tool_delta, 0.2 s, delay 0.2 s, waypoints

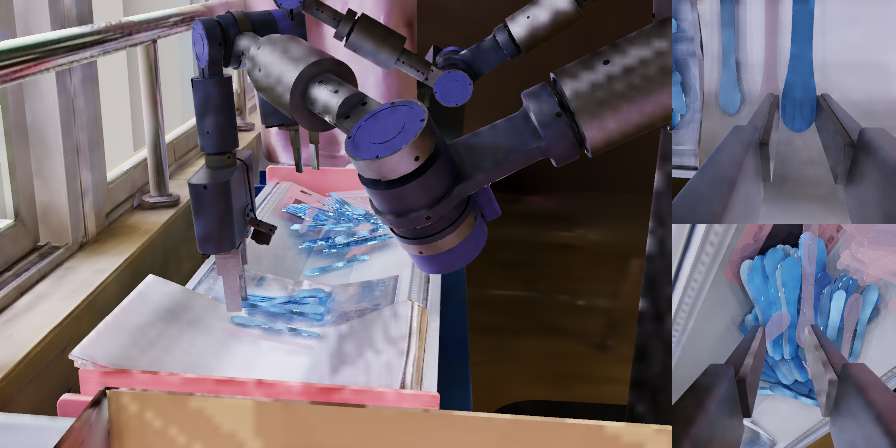R -53 377 1517, 9 99 -6, 88 -5 47, 25. L -122 406 957, 7 100 0, -9 1 -100, 22. Camera 471, 0 31 95, 100 0 0

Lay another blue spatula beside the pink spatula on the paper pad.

R569522518499502499499 L485514533499500505495
